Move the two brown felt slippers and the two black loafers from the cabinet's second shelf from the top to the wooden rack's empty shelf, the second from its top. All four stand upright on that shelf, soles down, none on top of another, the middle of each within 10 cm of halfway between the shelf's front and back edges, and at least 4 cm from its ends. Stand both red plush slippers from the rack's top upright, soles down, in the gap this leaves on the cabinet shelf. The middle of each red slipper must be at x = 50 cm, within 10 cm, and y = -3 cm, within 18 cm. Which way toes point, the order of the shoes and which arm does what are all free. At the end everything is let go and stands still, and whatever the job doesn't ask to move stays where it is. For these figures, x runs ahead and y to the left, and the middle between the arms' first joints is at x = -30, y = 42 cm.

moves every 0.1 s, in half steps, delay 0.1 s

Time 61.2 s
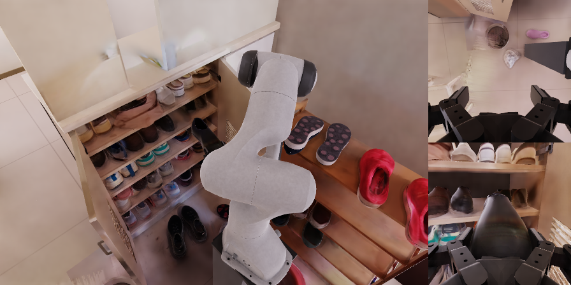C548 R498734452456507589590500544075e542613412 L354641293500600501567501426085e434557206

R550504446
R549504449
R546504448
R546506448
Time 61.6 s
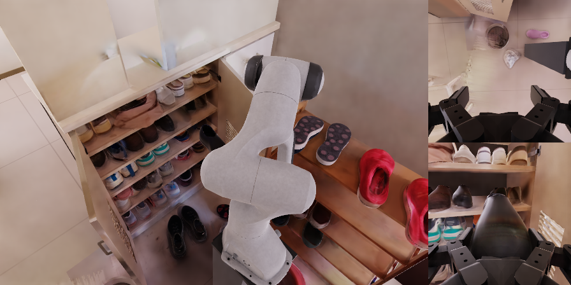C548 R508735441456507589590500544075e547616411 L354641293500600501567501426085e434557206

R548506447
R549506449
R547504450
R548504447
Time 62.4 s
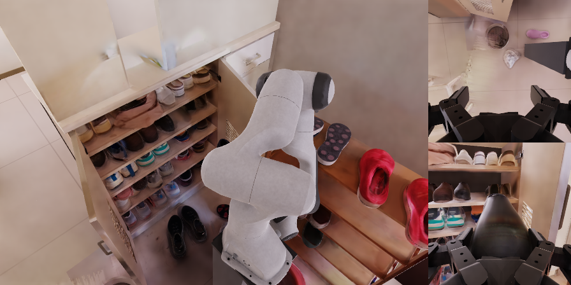C548 R528737420456508590590500544075e557625409 L354641293500600501567501426085e434557206

R552506449501502502490
R553506448
R553504451502502499490
R552504454502500499490
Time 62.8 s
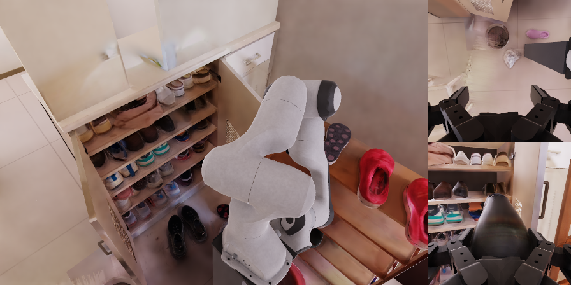C548 R538738410458507591591500542075e562631406 L354641293500600501567501426085e434557206

R556504456500504500490
R557506455501506502490
R558506457501506502490
R560506460501506502490
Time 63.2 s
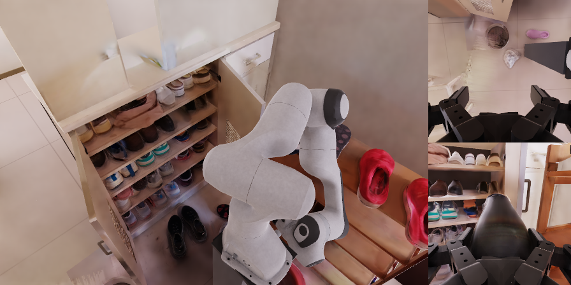C548 R550739401462507592592500538075e569636402 L354641293500600501567501426085e434557206

R562506464500508500490
R562504467500508500490
R562504467498510501490e548504459
R564504467499512503490e549498453
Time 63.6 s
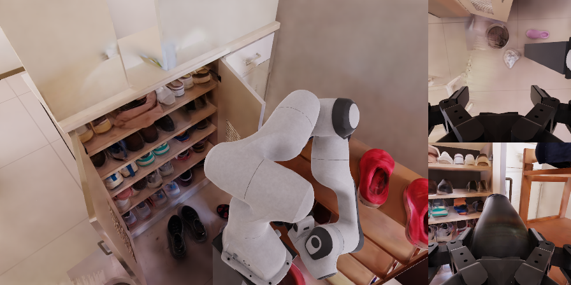C548 R563740394469507595595499532075e576640396 L354641293500600501567501426085e434557206

R567504468501512502490
R568506470500512500490
R564508475500512500490
R562506476500514500490e535496457
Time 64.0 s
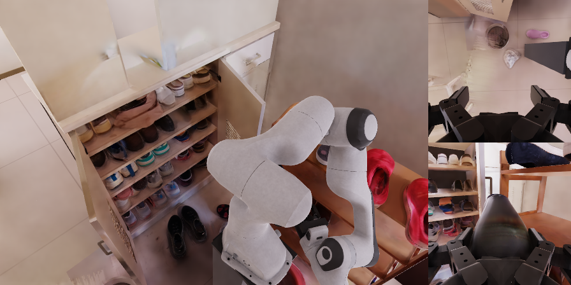C548 R577741388479507597598500522075e585640386 L354641293500600501567501426085e434557206

R566506474501516502490e539490447
R572506472499518503490
R568506477498516501490
R563506482498516501490
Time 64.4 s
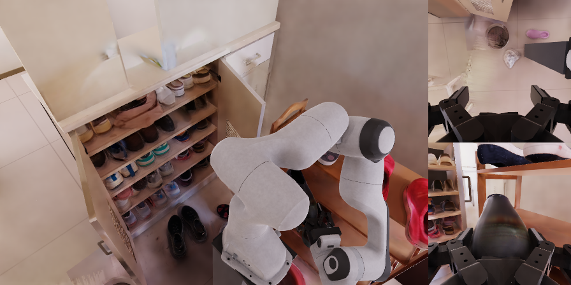C548 R591742382492507599600500508075e592639377 L354641293500600501567501426085e434557206

R565506481500518500490e523490459
R569506476500520500490e526488450
R572506472500520500490
R569506476500518500490
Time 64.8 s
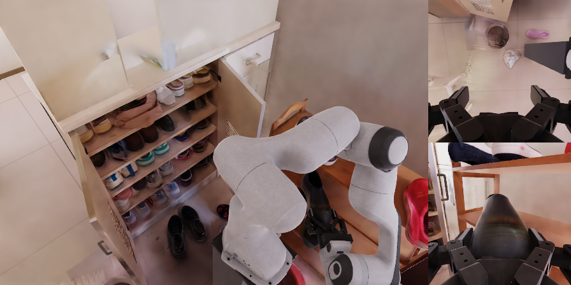C548 R607743376508507599600499492075e597637368 L354641293500600501567501426085e434557206

R566508482499516503490
R567508480499518503490
R569506476500522500490
R568504474500522500490
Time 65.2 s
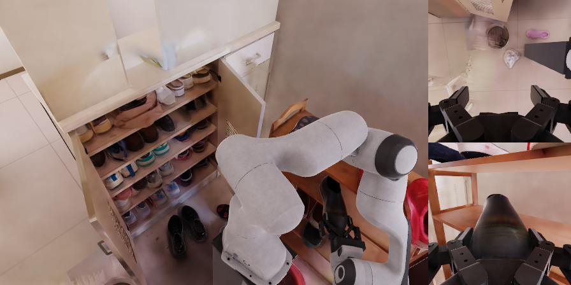C548 R619744373520507598598500480075e599636363 L354641293500600501567501426085e434557206

R566506478500520500490e511488463
R570506480498518501490e510488466
R570506478501520502490
R568506474501520502490
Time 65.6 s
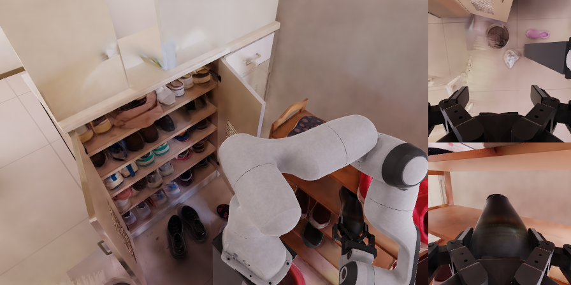C548 R633745368534507594594500466075e602634356 L354641293500600501567501426085e434557206

R568508477500520500490
R569508479498520501490
R570504478500522500490
R568506477500522500490
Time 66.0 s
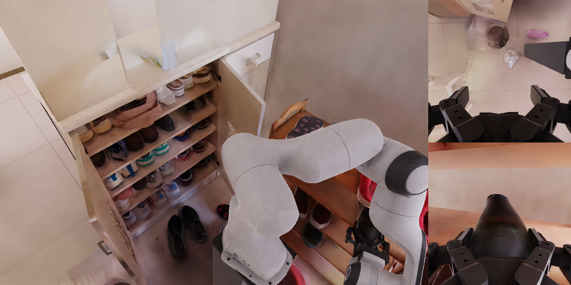C548 R647746363548507587587500452075e603634351 L354641293500600501567501426085e434557206

R567508475501520502490
R540504489501512502490
R536504491500510500490
R535506489500512500490
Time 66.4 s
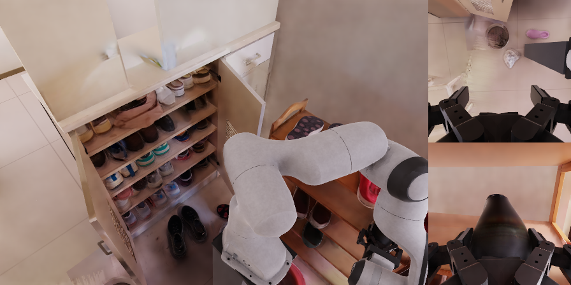C548 R658747359559507581581500441075e603633348 L354641293500600501567501426085e434557206

R543506487500512500490e504494475
R535504489500508500490e504494475
R526504489500508500490
R514510496
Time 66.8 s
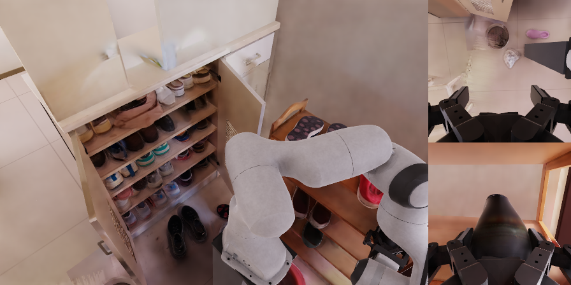C548 R665748356565507576576500435075e604633345 L354641293500600501567501426085e434557206

R508516507
R508518507
R509512499e502504483
R507510500e502500480
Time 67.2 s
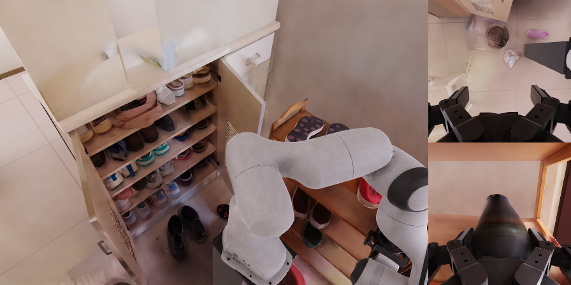C548 R667751357566507575575500434075e604635344 L354641293500600501567501426085e434557206

R504510500
R502504499500500500514
R498500501498500501510
R498498501498500501510
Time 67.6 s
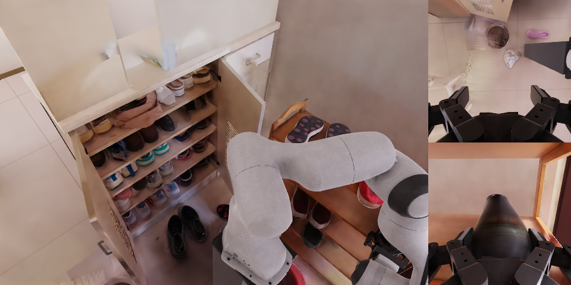C548 R667752357566507575575500434080e604635341 L354641293500600501567501426085e434557206

R500500500498500501505
R498506501
R498506501
R500504500
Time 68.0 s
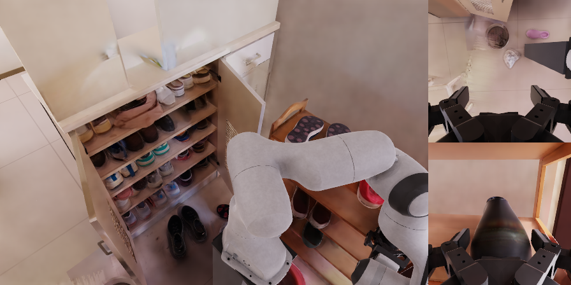C548 R667751357566507575575500434085e604634342 L354641293500600501567501426085e434557206

hold
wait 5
R477500481
R455498462
R451494459502498499500
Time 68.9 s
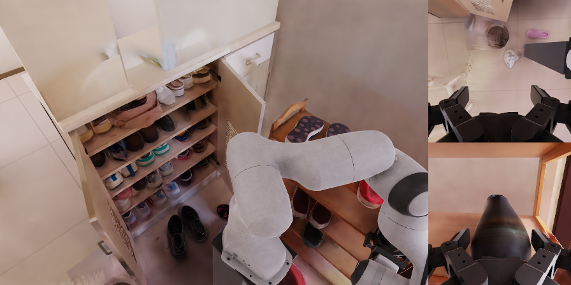C548 R665752355566508575575500434085e604635341 L354641293500600501567501426085e434557206

R448490477502494499500
R440492496500490500500
R431492496500492500500
R431488508500492500500
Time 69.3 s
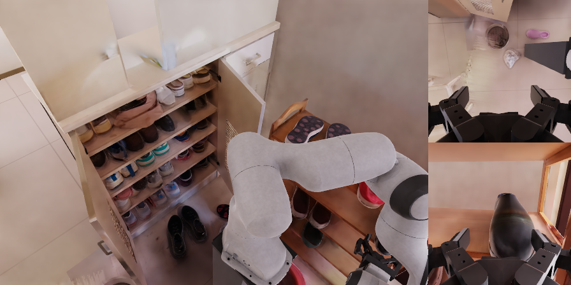C548 R653751350563508578578501437085e604635340 L354641293500600501567501426085e434557206

R436488525499488498500
R439488538499486498500
R440488540500484500500
R440488537500484500500
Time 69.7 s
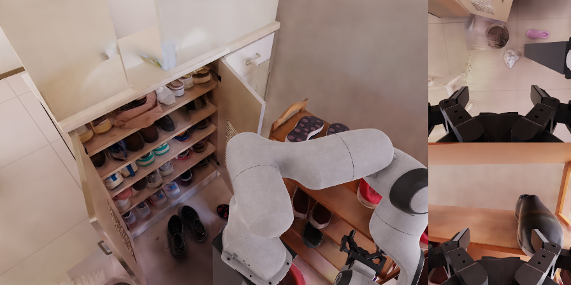C548 R640750355556508583583500444085e604634343 L354641293500600501567501426085e434557206

R444488539500486500500
R442488540498484501500
R438486541498482501500
R440486537497482499500
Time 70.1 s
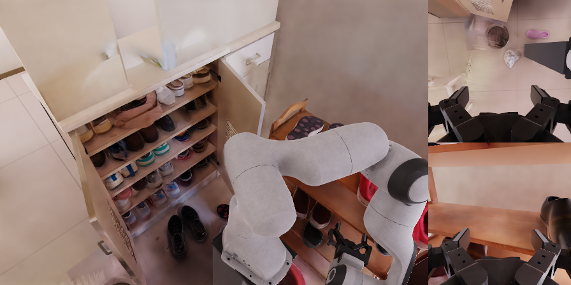C548 R628748363545509589589501454085e603633348 L354641293500600501567501426085e434557206

R438486533497484499500
R435486535498482501500
R437484534498482501500
R439486535497482499500
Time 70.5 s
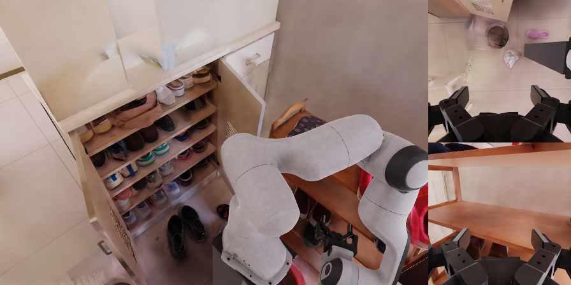C548 R615746370533511594594500466085e602631355 L354641293500600501567501426085e434557206

R439486535497480499500
R439486535498480501500
R440486537497480502500
R439488538496482500500e480484549
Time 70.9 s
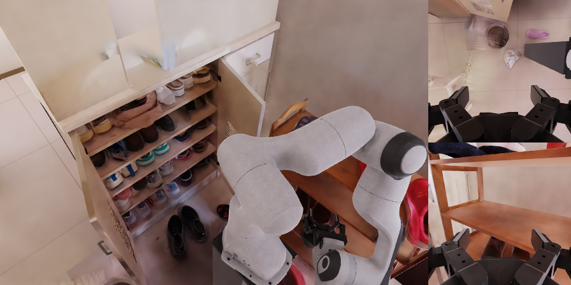C548 R602744378519513597598500480085e599629363 L354641293500600501567501426085e434557206

R440486540496482500500e478484550
R441486541496482500500
R442486540496482500500
R443488538496482500500
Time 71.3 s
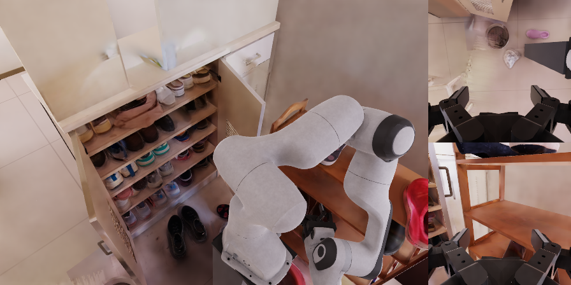C548 R590743386506517598600501494085e595626373 L354641293500600501567501426085e434557206

R441488541496482498500
R440488544496482498500
R440488544496484500500
R441488541496484500500
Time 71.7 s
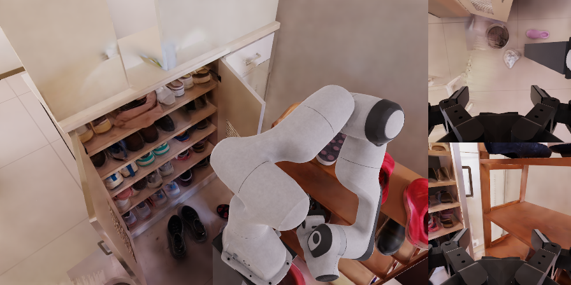C548 R578741394493520598600500507085e589621381 L354641293500600501567501426085e434557206

R442490540497484499500
R442490540497486499500
R441490541496486498500
R440490540495486499500e457470537
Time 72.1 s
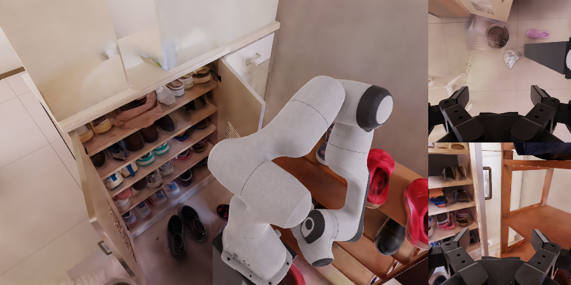C548 R565739404480523595598500520085e582616389 L354641293500600501567501426085e434557206

R441490541496486500500e457472537
R441490541497488499500
R441492541497488499500
R442490536497490499500
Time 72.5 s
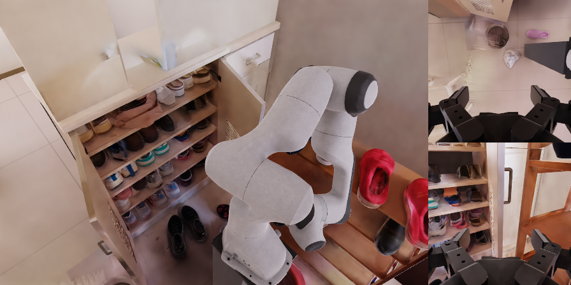C548 R554738411472526593596501529085e574611395 L354641293500600501567501426085e434557206

R441492539499490498500
R438492541499490498500
R440494540496490498500
R441492539497492499500
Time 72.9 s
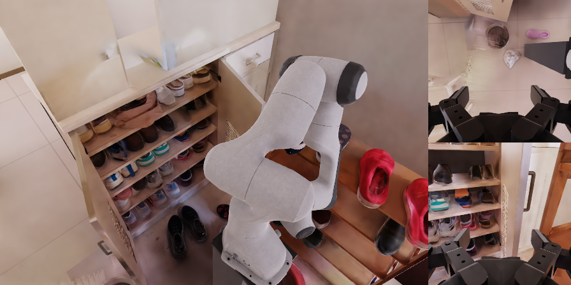C548 R542737419465527590593500536085e567607399 L354641293500600501567501426085e434557206

R440490540499492498500
R440494537499492498500
R440496537499492498500
R440494540500494500500
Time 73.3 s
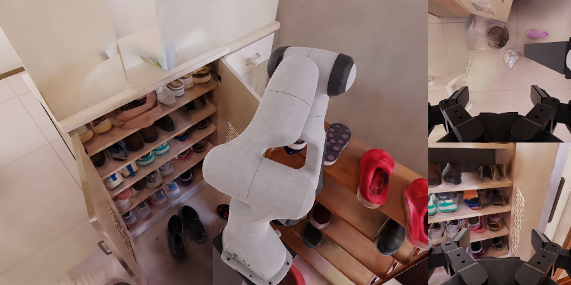C548 R530736427460529587591500542085e559603402 L354641293500600501567501426085e434557206

R440494537500496500500e460488514
R440496537500496500500e460488514
R439496538500494500500
R439496538
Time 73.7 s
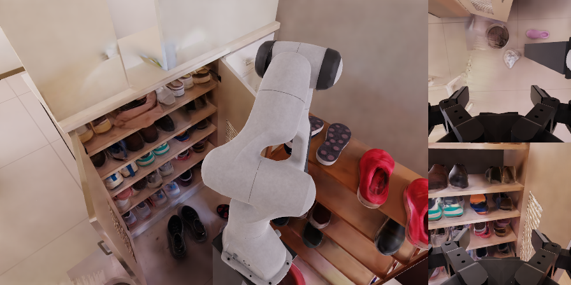C548 R517735434456528585589500545085e551601405 L354641293500600501567501426085e434557206

R442496536500496500500
R438496533501496502500
R438498533503496501500
R438500536503496501500
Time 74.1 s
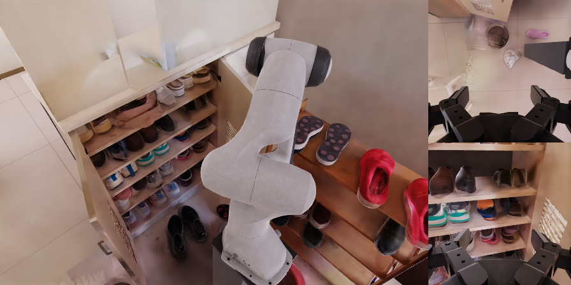C548 R505735442454528584588500548085e545600407 L354641293500600501567501426085e434557206

R437502534503496501500
R439502535503496501500
R438502533503494501500
R438500533503494501500
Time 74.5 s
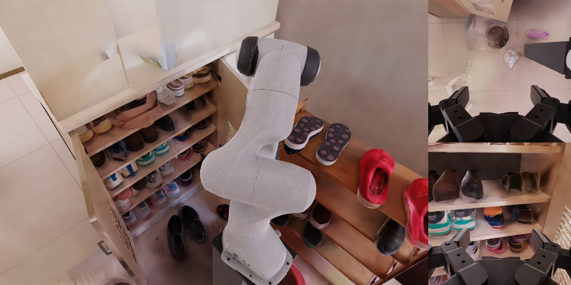C548 R492735449451526583586500551085e540601409 L354641293500600501567501426085e434557206

R439500535504494502500
R440502537505494501500
R441504539506492503500
R441504539506492503500
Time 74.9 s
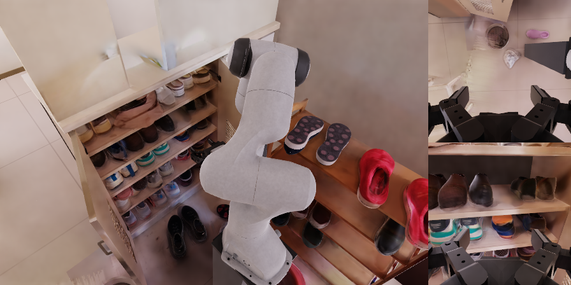C548 R479735456447522582584500555085e534604411 L354641293500600501567501426085e434557206

R440502540505490504500
R441502541505488504500
R443502542507486505500
R451502542507486505500
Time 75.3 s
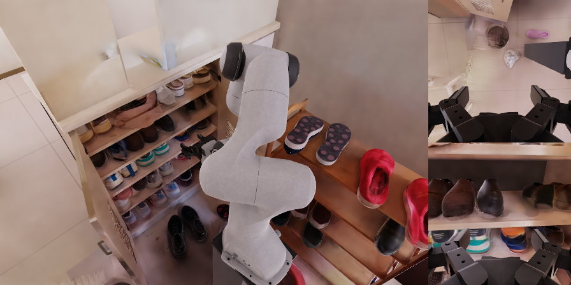C548 R467736464440517578579500561085e529608413 L354641293500600501567501426085e434557206

R459504537506488506500
R466502533505488504500
R471500526505490504500
R479500519504492502500
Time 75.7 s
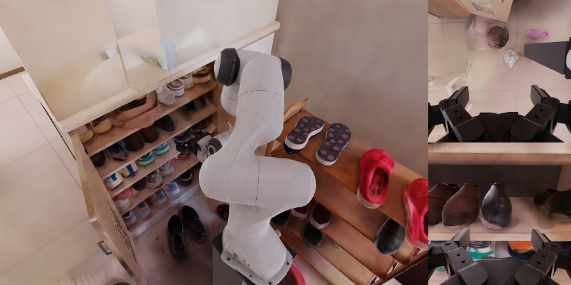C548 R458737472432511573573500568085e526613415 L354641293500600501567501426085e434557206

R488500511
R490500510503496501500
R490498510504494502500
R488498511502494503500
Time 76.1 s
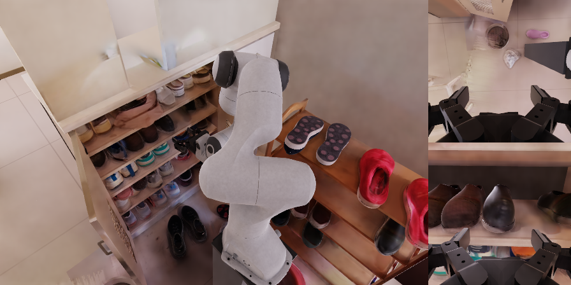C548 R456737474431510571572500570085e525615415 L354641293500600501567501426085e434557206

R491498512502494503500
R490498510
R489500513503496501500
R493500508
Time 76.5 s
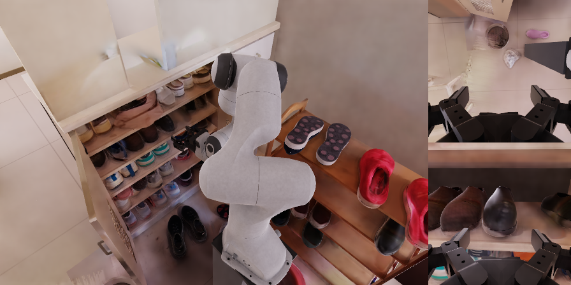C548 R454737476428508569570500572085e524616415 L354641293500600501567501426085e434557206

R495498503
hold
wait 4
R480496521
R457494541
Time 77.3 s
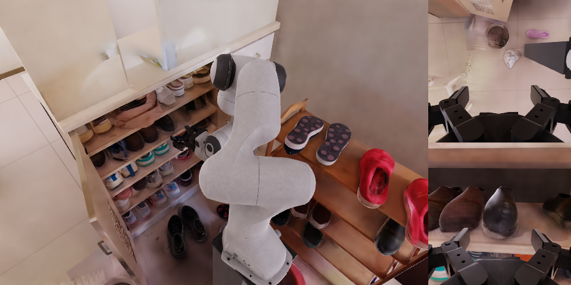C548 R453737478428507569569500573085e522617416 L354641293500600501567501426085e434557206

R453500543
R454506540
R460506542
R470504536
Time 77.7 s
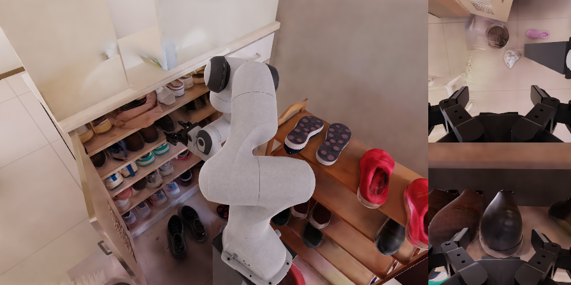C548 R444736486428507569569500573085e518619416 L354641293500600501567501426085e434557206

R470504529
R477504525
R473504529
R470504529
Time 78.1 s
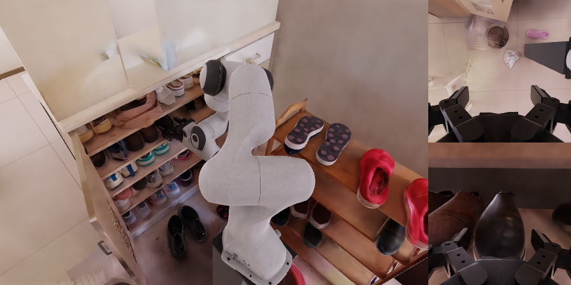C548 R438736492428507569569500573085e515622416 L354641293500600501567501426085e434557206

R475504524
R477504525
R487502517500500500460
R492502509500500500460
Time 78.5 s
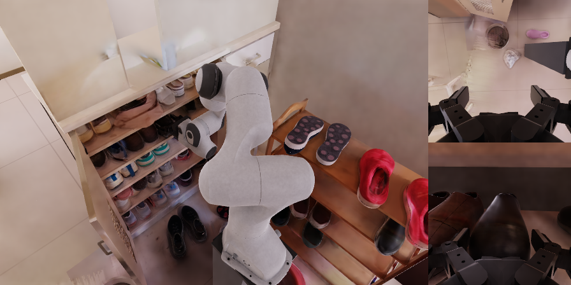C548 R433736497427507568569500573083e512625416 L354641293500600501567501426085e434557206

R497504502498500501463
R498504504500502500471
R498504501500502500471
R500502500500502500471
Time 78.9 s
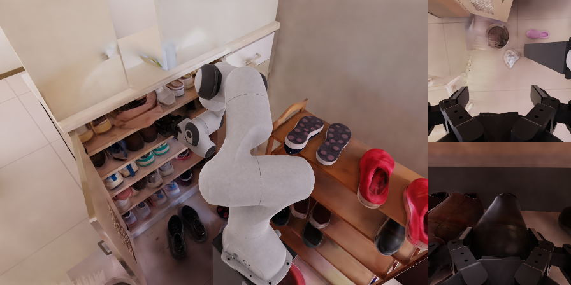C548 R433736497428507569569500573074e511625416 L354641293500600501567501426085e434557206

R511494491
R519486482
R523482480
R517478486
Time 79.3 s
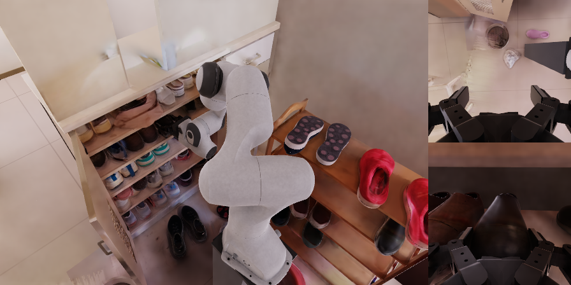C548 R435735495428508569569500572074e513623416 L354641293500600501567501426085e434557206

R504486495
R499492498
R499496503
R499496503
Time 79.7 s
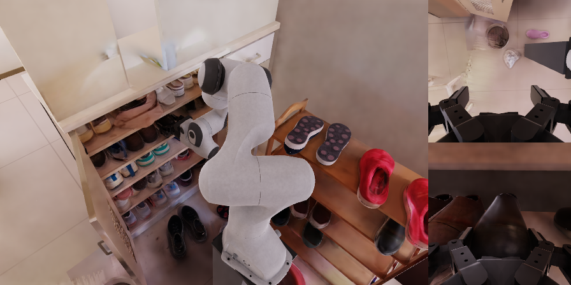C548 R436734493428508569569500572074e514620416 L354641293500600501567501426085e434557206

R499496503
hold
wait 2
R523498480500502500490
R545498462500506500490
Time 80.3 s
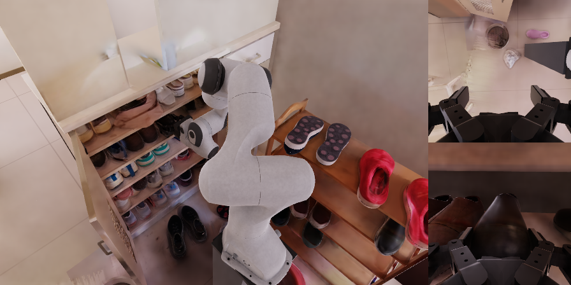C548 R437733493428507569569500572074e515620416 L354641293500600501567501426085e434557206

R551496457500508500490
R550494459500508500490
R545496458500506500490
R551496452500508500490
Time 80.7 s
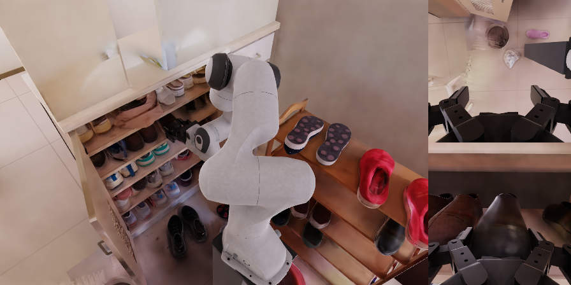C548 R446733485431507572573500569074e520616415 L354641293500600501567501426085e434557206

R556498449501508502490
R553498451500508500490
R549498453500506500490
R551496452500506500490
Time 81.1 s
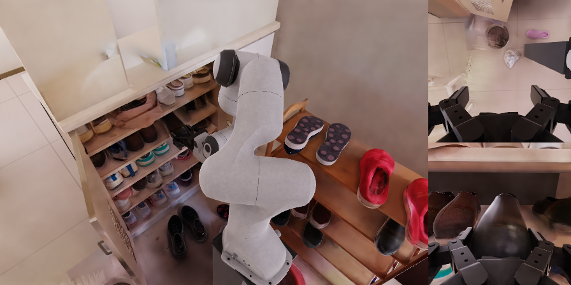C548 R458734474436507577577500564074e526614415 L354641293500600501567501426085e434557206

R553496451503506501490
R553500451
R553500451500504500490
R554500453500504500490
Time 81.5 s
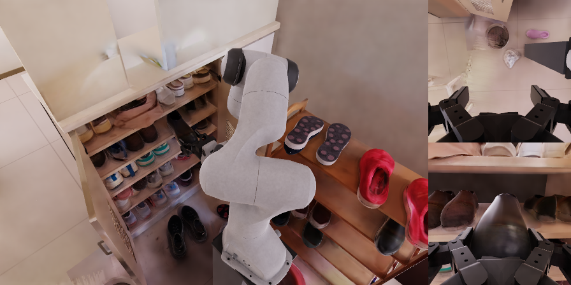C548 R468734465439506579579500562074e531613414 L354641293500600501567501426085e434557206

R551498452500504500490
R553498451e512496497
R554500453500502500490e512498497
R552498454502504499490
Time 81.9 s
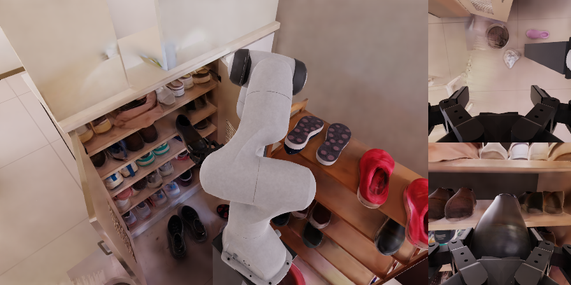C548 R479734456441507580580500559074e536613414 L354641293500600501567501426085e434557206

R552502454
R554502453
R556504453
R555502455500502500490
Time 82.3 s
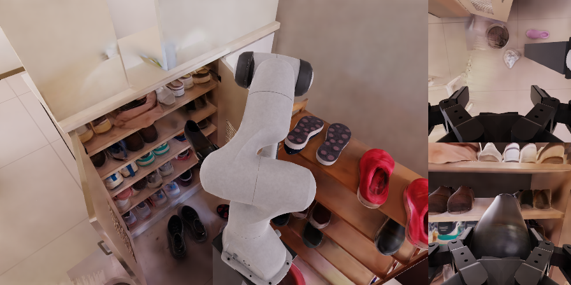C548 R491735445442507581582500558074e541614413 L354641293500600501567501426085e434557206

R554502453
R552502454
R554502453
R555504455501502502490
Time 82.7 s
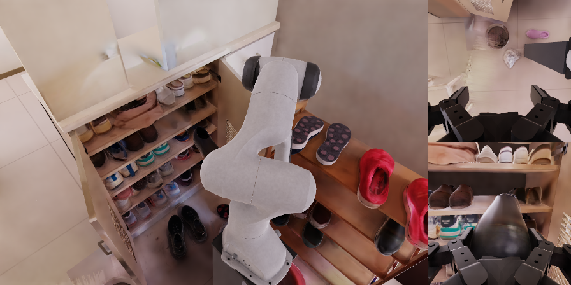C548 R500736437443507582582500557074e546616412 L354641293500600501567501426085e434557206

R554504453
R554504453
R554502453500502500490e517518497
R553502456e514518496
